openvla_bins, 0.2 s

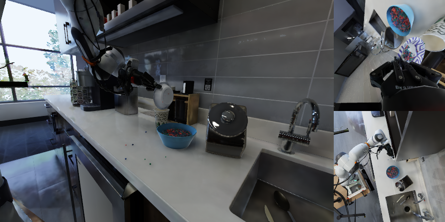R -39 -119 688, 86 42 -29, 6 47 88, 12. Camera 433, 3 -97 -23

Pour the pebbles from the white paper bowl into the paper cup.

123 127 132 120 130 119 1
